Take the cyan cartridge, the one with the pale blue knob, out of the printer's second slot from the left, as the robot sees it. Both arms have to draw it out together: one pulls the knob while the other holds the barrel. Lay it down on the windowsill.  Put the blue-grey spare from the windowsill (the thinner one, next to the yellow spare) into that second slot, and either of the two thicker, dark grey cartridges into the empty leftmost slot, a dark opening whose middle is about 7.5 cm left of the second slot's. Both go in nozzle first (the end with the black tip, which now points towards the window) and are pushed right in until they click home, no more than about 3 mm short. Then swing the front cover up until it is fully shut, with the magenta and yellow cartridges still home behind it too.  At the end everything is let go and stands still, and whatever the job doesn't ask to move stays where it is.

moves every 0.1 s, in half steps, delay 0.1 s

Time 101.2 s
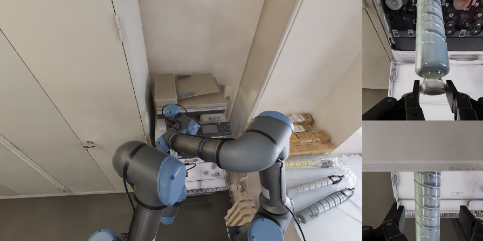C546 R489724408500600500599500510070 L492743376492570571599500511036

R502476500 L499500519
R504474499 L498500525
R506466499 L496500534
R508466498 L496500532
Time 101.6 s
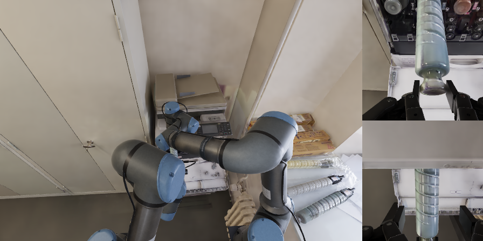C546 R489720407500600500599500511070 L491743381492570571599500511036

R508466498 L496500532
R508466500 L498502532
R508468500 L498502532
R506476500 L500502523
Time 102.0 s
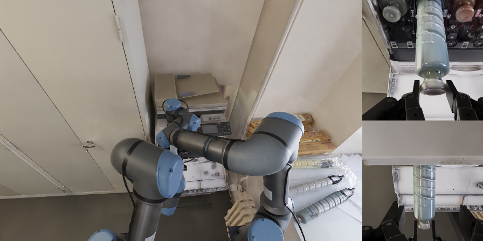C546 R491713406500600500599500511070 L491743387492570571599500511036

R506476499 L498500523
R506472499 L498500525
R508466500 L496500532
R508466500 L498502532
